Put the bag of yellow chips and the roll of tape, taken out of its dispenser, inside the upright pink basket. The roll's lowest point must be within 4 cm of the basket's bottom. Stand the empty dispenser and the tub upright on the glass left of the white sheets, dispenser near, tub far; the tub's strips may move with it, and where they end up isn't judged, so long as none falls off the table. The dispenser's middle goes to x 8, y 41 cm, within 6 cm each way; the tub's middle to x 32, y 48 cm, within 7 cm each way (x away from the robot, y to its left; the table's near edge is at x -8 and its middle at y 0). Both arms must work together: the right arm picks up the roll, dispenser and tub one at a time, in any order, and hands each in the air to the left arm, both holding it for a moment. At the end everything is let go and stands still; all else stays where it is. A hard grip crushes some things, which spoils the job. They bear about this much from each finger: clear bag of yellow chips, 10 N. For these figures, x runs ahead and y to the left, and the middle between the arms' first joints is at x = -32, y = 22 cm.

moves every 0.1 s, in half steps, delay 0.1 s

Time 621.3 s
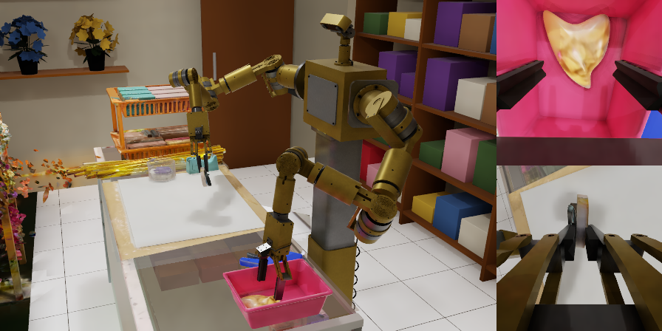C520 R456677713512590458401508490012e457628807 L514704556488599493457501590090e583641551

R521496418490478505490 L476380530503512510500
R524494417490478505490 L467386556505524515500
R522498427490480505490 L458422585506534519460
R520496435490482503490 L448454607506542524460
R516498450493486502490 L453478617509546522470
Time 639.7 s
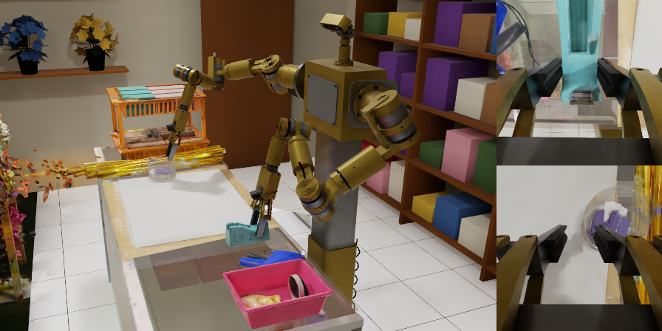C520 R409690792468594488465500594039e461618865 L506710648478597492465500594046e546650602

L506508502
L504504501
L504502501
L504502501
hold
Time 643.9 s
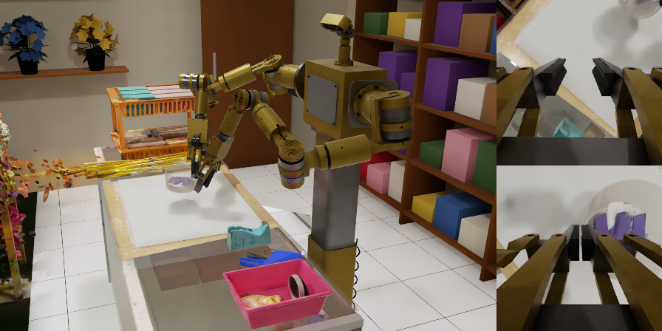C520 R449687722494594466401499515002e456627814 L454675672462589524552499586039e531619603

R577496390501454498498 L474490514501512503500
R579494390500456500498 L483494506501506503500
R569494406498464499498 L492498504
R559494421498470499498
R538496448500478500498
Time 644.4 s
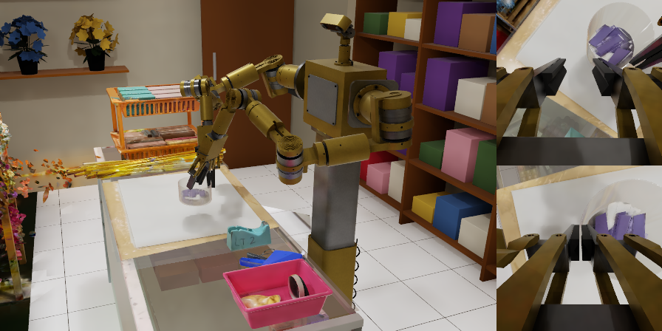C520 R466687697507594466402500479002e461624793 L450674674462588527557499582039e530617604

R525496467500486500498
R512498485
R504500495
hold
hold
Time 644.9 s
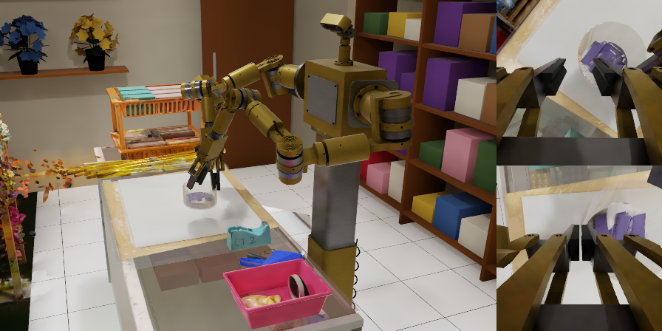C520 R469686693509594467404500473002e464623787 L450674674462588527557499582039e530618605

L495506502
L490514505
L481532512
L474546518
L477550517
L482548515
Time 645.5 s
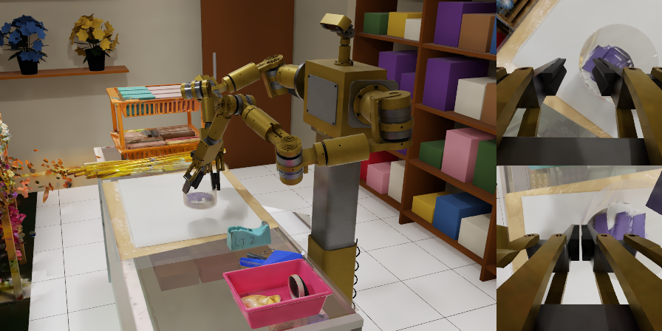C520 R469686693509594467404500473002e464623787 L445682677461588527557499582039e530619609

L487536512499500497461
L493526508501500498461
L496512505500500500474
L500506500500500500494
hold
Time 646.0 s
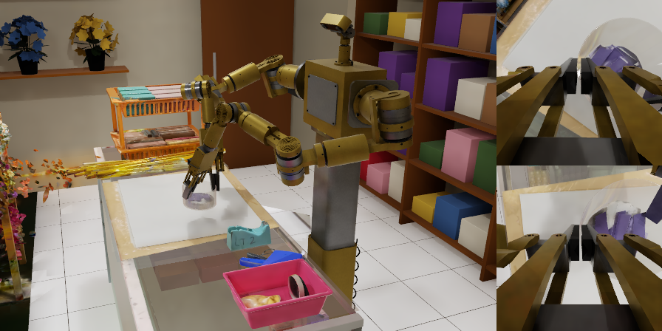C520 R469687694509594467404499472002e464623787 L443687679462588528558500582005e530621612

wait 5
R500500500501502498533
R500500500501502498533
R501498498500498500526
R500500500500498500507
hold
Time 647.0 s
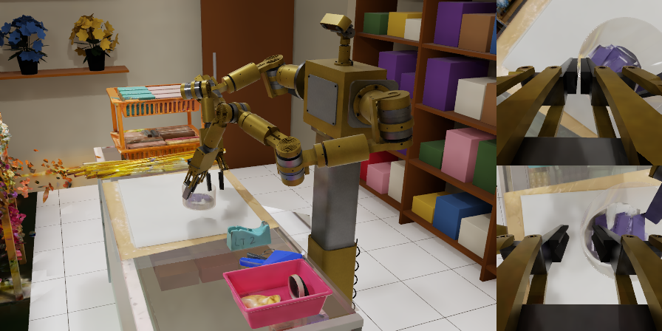C520 R469687693509594467404500473034e464622787 L443687679462588528558499582004e530621612

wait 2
R499488504
R498476510
R495448519
R489426530
R479438569 L500500489
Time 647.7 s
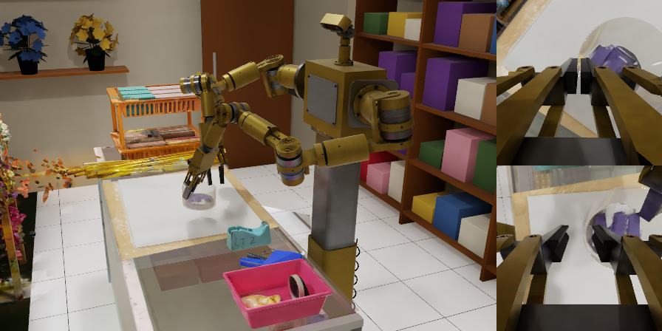C520 R469677697510594468404501472034e461620791 L443687679462588528558499582004e530621611

R474458606 L500500477
R470484610 L499502444500496500496
R472496599 L498502418500494500496
R481500568 L498504389500492500496
R486502544 L497504369500492500496
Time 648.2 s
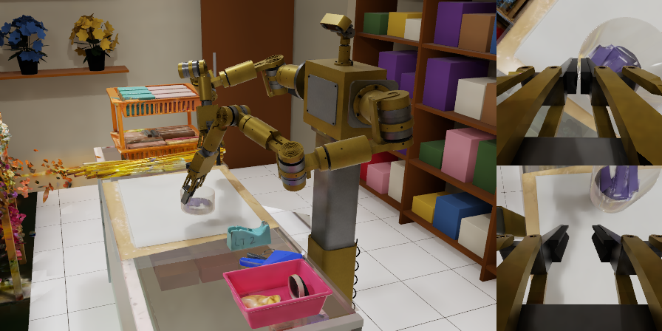C520 R464671719510594467404500472034e455618806 L443687666461588526555500583004e532623603

R493500519 L497506358498490499496
R495500507 L497506356500490500496
L497504358500490500496
L498504354500490500496
L499504357500490500496
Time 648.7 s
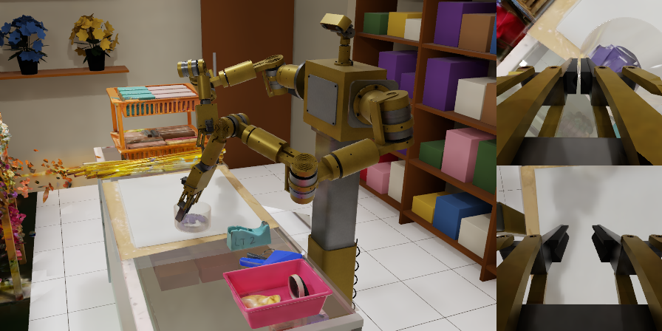C520 R463671723509594467404500472034e454619810 L442688628459588523549500587004e540625582

L500506355500488500496
L498508371500490500496
L498510384501492498496
L499520421
L499526451500494500496
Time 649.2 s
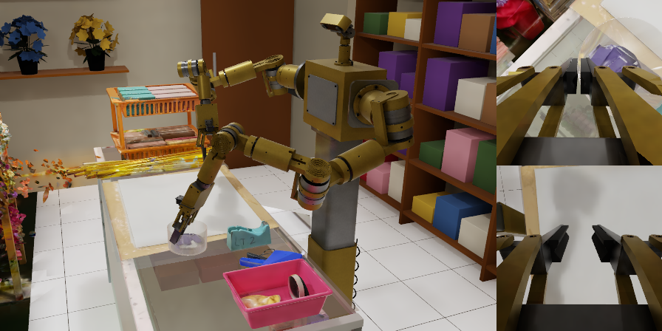C520 R463671723509594467404500472034e454619810 L442691600458589520543500590004e546625572

L500532477
L502536488
L501536496
L502536501
L502532501
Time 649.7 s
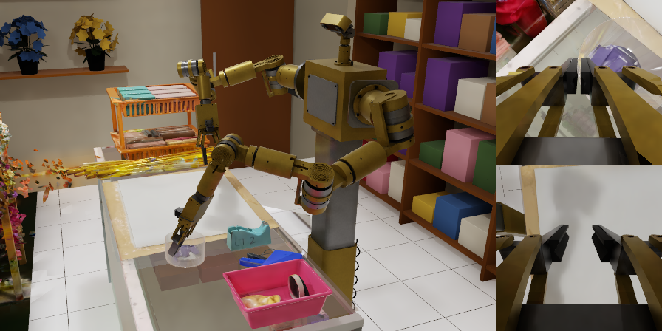C520 R463671723509594467404500472034e454619810 L441699595457588520541500591004e548628571

L502528501
L502516501
L502506501
hold
hold
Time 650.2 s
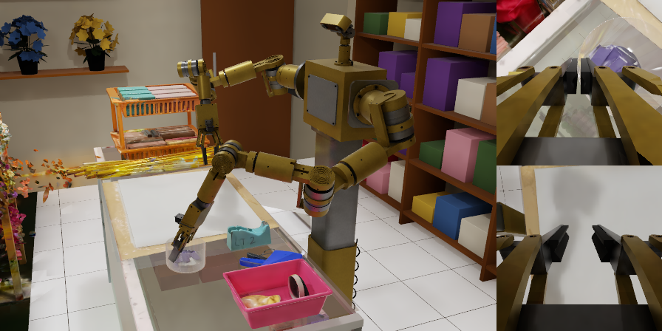C520 R463671723509594467404500472034e454619810 L442703595458588520541499591004e548629571

L499500502500502500531
L500500500500500500531
L500500500500500500525
L500500500500500500506
hold
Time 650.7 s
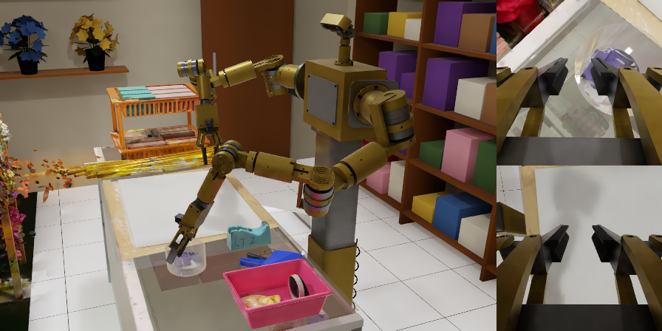C520 R463671723509594467404500472034e454619810 L442703595458588520542500591034e548629571

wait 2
L505490498
L510480497
L521456489
L530436483
L531426479
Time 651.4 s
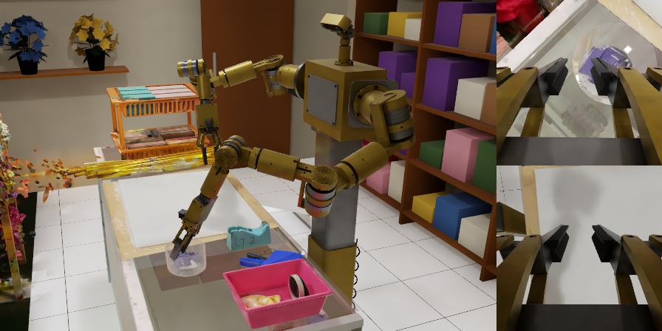C520 R463671723509594467404500472034e454619810 L446696594459589520542500591034e550628568

L531424479
L521444484
L510464489
L506484496
L501494498
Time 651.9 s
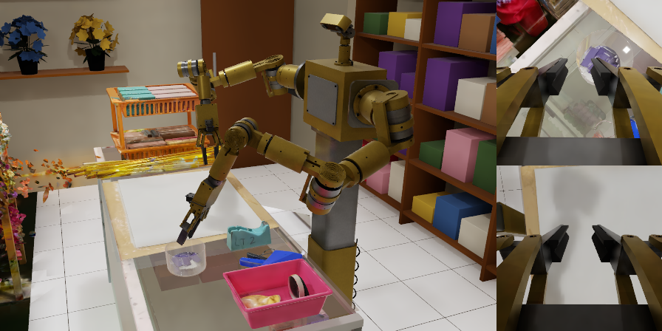C520 R463671723509594467404500472034e454619810 L451684591458589520542500591034e553624563

hold
hold
hold
hold
hold
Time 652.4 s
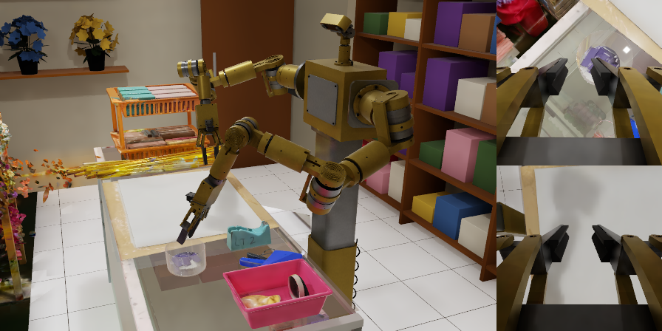C520 R463671723509594467404500472034e454619810 L451684591458589520542500591034e553623563

hold
hold
hold
hold
hold
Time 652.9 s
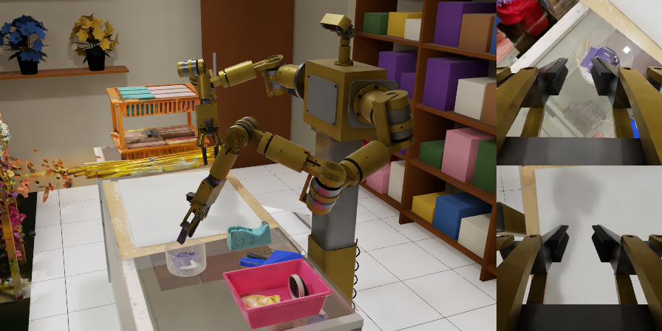C520 R463671723509594467404500472034e454619810 L451684591458589520542500591034e553623563

hold
hold
hold
hold
hold
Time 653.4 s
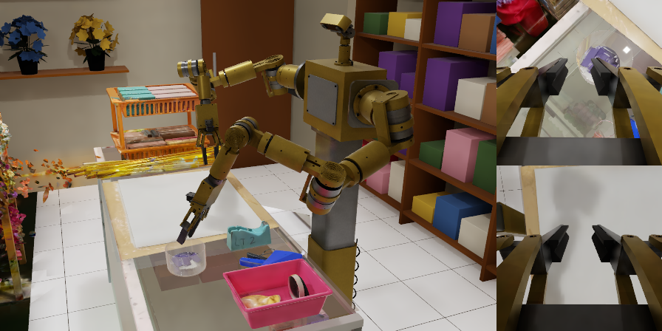C520 R463671723509594467404500472034e454619810 L451684591458589520542500591034e553623563

done
